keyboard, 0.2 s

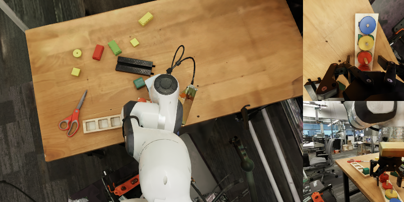R 40 1094 249, 1 100 0, -33 0 -94, 72. Camera 1118, 0 97 26, 100 0 0

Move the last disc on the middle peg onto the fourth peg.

> x1
